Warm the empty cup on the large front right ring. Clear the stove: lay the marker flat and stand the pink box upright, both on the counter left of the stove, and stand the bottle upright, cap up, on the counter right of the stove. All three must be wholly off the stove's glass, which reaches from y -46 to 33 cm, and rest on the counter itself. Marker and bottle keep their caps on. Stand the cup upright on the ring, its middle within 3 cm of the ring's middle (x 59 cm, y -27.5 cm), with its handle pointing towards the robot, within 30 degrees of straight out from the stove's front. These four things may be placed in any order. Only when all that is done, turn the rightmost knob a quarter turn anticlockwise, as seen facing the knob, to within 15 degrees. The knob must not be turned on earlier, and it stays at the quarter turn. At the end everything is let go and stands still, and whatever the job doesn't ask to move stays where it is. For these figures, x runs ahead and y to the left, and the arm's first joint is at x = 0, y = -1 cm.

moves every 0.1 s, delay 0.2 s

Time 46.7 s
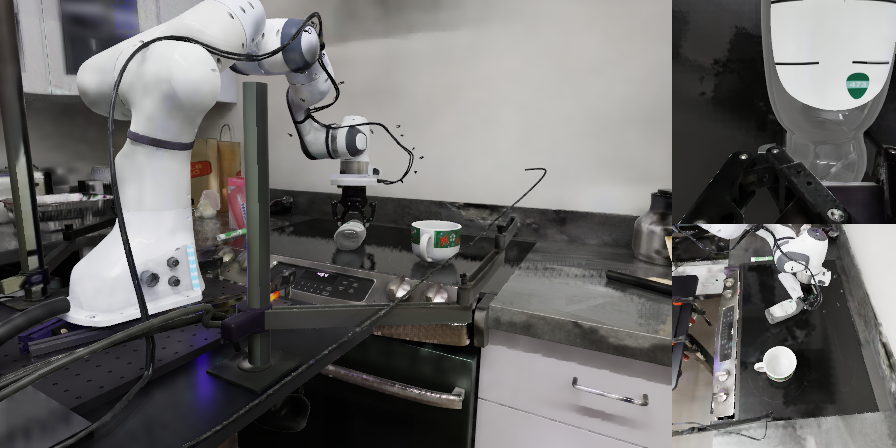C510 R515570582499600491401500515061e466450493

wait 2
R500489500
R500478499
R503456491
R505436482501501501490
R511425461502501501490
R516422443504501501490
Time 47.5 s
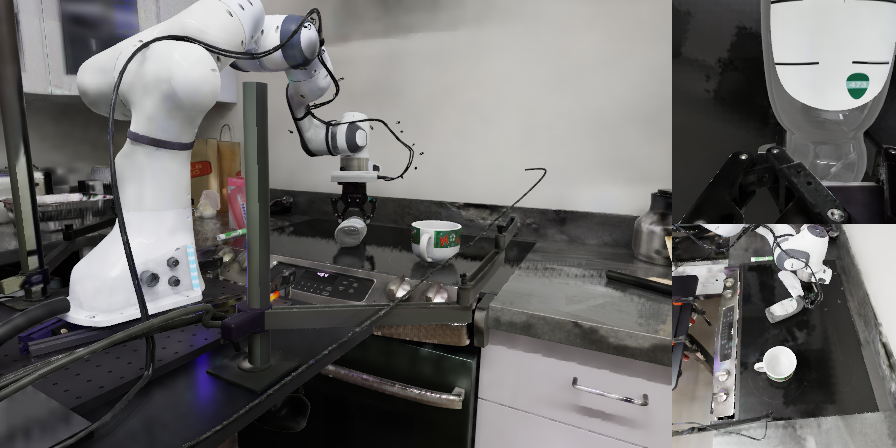C510 R516568583500600492401501515061e466448493

R518428426505500501490
R518435418507499501490
R517441416509498502490
R515445417510498502490
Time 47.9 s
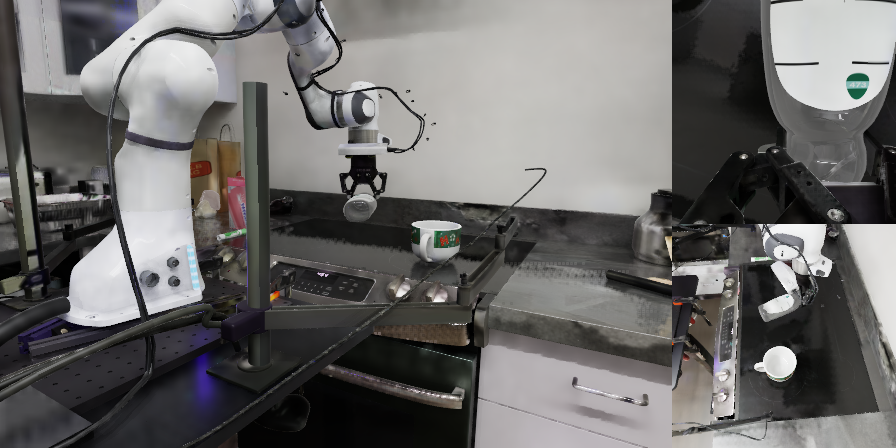C510 R524545570502600495402503518061e465429481

R515447419511498502490
R516448421512498501490
R518448423513499500490
R520449424513499500490
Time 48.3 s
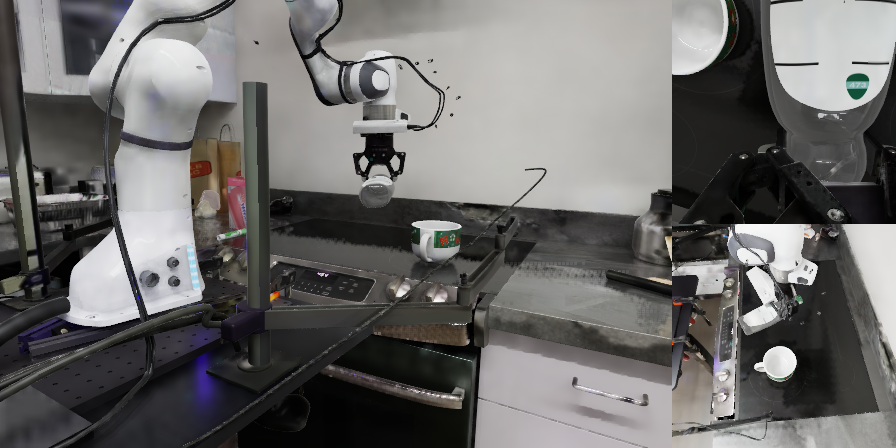C510 R532530545502600501402502518061e461412463

R524450425514499499490
R527451426514498499490
R531452427515498498490
R534454429516498498490
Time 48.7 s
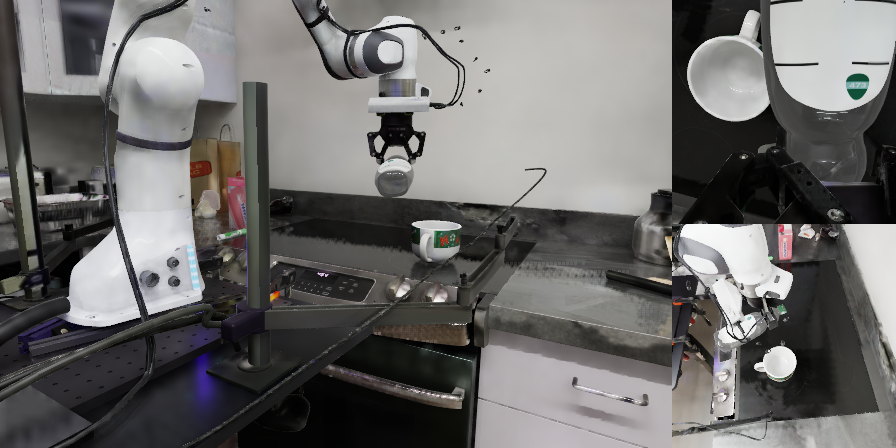C510 R540517521503599511402501519061e454402447

R537456430517498497490
R539458431517498498490
R541460433518498498490
R545462435519498497490
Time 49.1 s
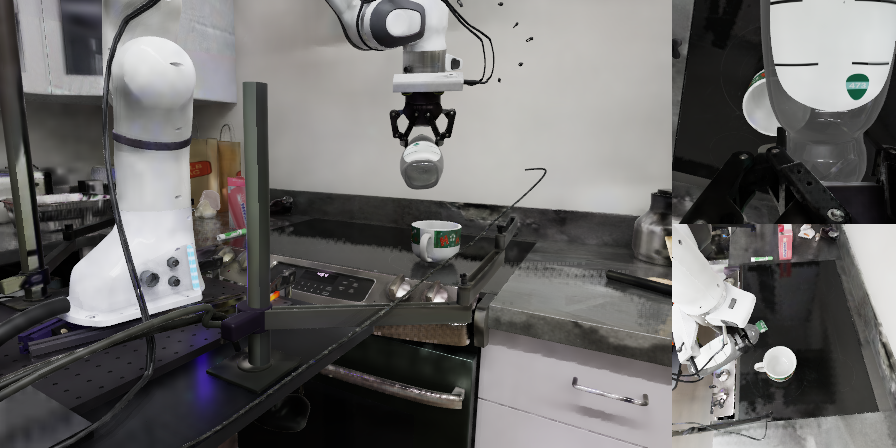C510 R551506498505597523402501520061e448397436

R550465437521498496490
R556467439522497495490
R563473441524498494490
R571480443526498494490
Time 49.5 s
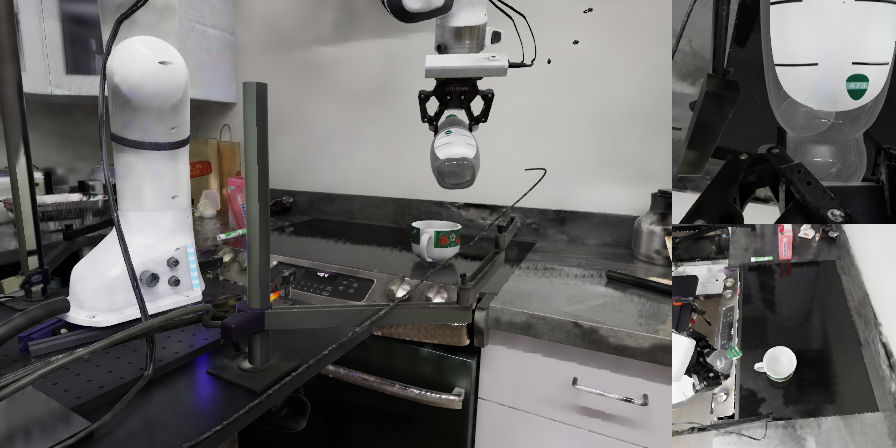C510 R562498475508592538402499521061e447397430

R578492448529499492490
R583502451532500491490
R585516459535501488490
R585526465538503487490
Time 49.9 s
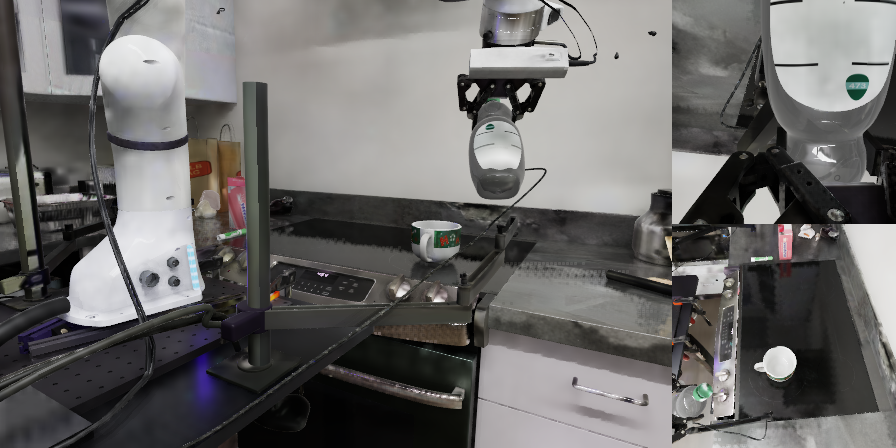C510 R573493457511581557403497523061e453398427

R579537477540505484490
R573544486541506482490
R561548496539507481490
R552547502536507481490
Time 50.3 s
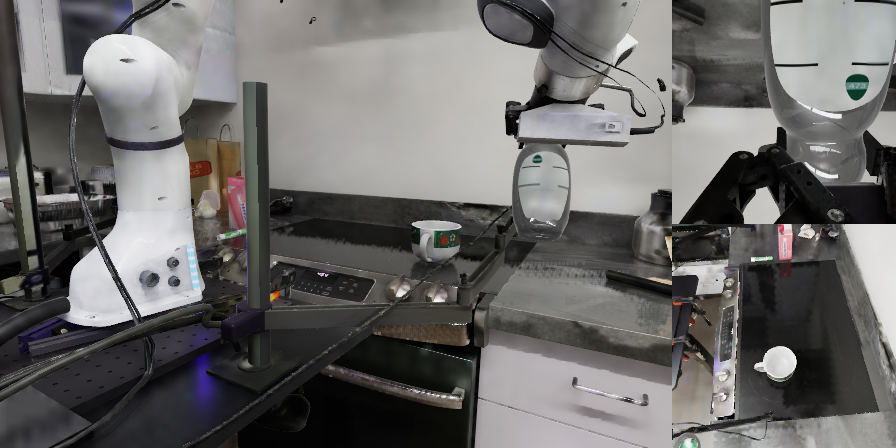C510 R592502445523550583405495529061e477411423

R542541503528506483490
R536534502521505485490
R531522500514504487490
R527512498509503489490
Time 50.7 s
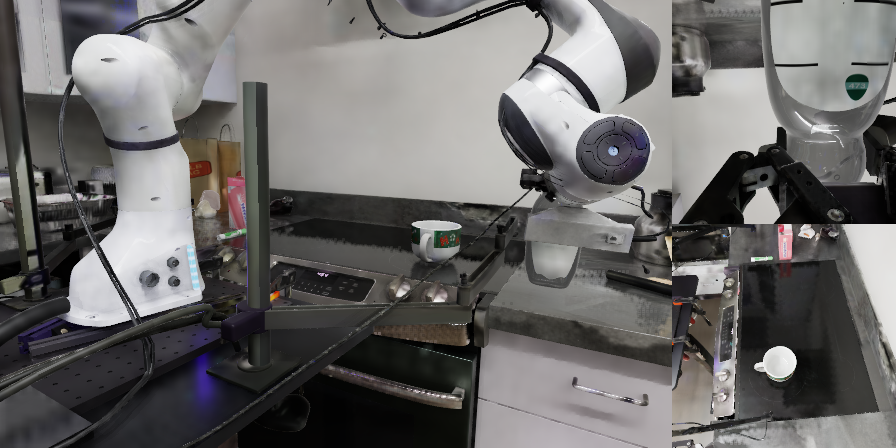C510 R601520445533518592407493535061e494429416

R524505496505502490490
R521501495504502490490
R519498494503502491490
R518498494503502491490
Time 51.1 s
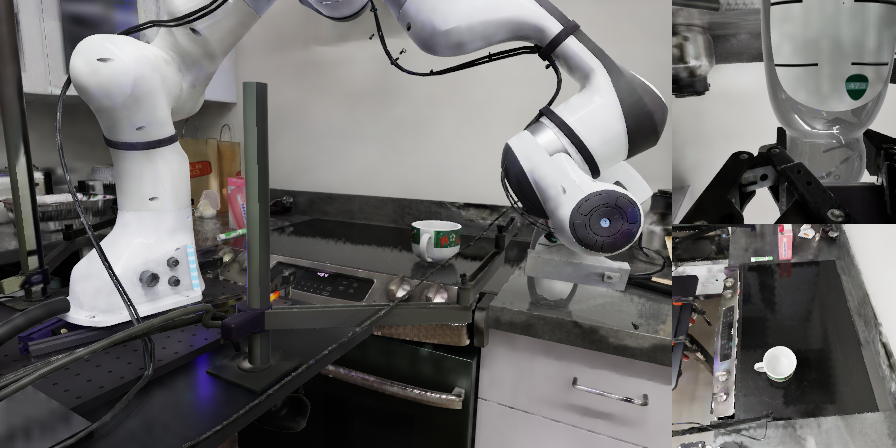C510 R604528447535511593407493536061e499437413

R517497494502502492490
R516497494502502492490
R516497494502502492490
R516498494502502492490
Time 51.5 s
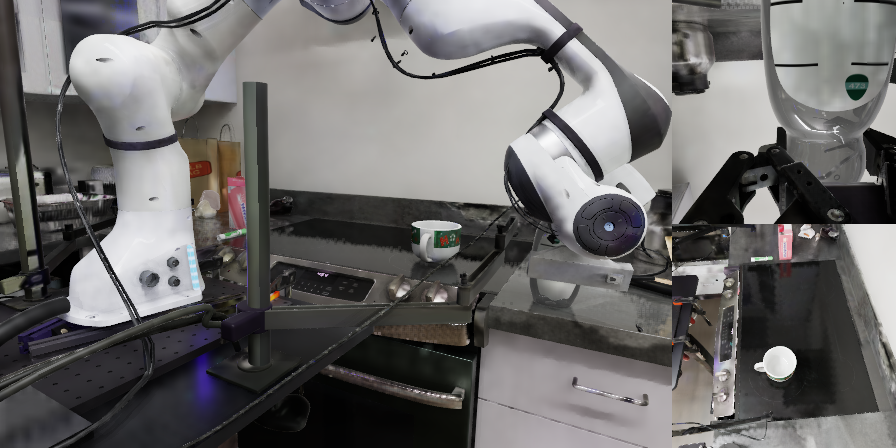C510 R604528447535509593407494536061e500439413

R514498495502502493490
R510498496502501495490
R505498498
R502498500
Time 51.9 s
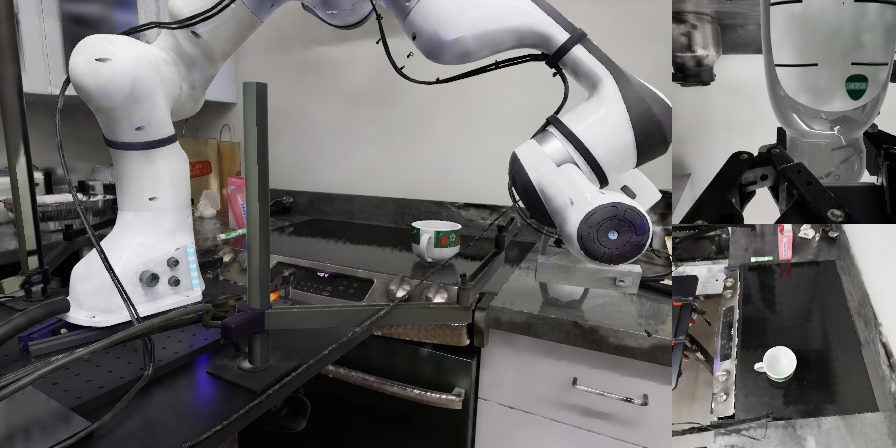C510 R607528446537507593407498537061e500441412

hold
R499498501
R499498501
R499499501
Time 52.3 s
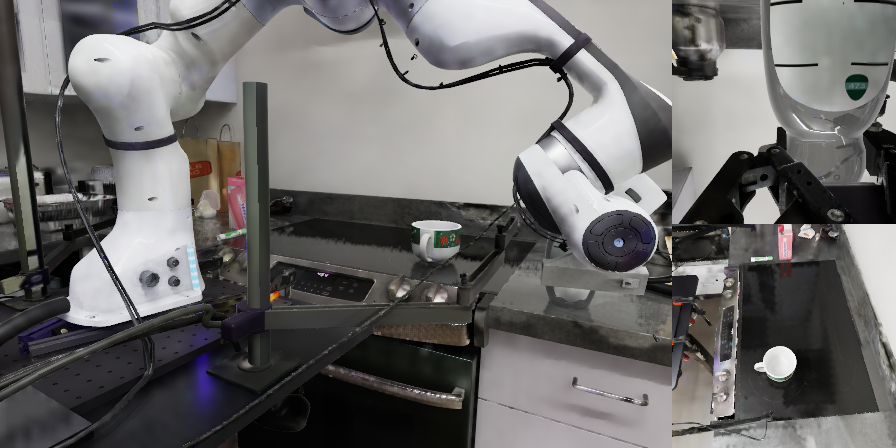C510 R609528445537505593407501537061e501443411

R499499501
R499499501
R499499501
R499499501
R499499501
R499499501
R499499501
R499499501
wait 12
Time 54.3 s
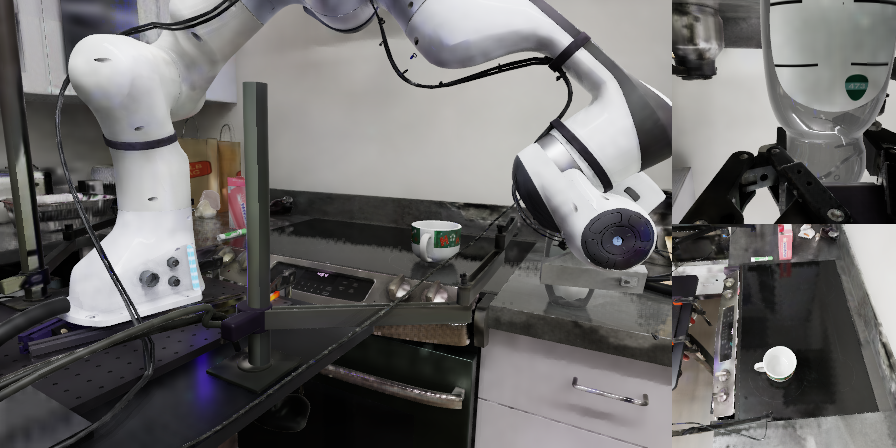C510 R608527445537504593407500537061e501442411

hold
R500501499499500501528
R500501499499500501528
R500500499499500501528
R499500500499500500521
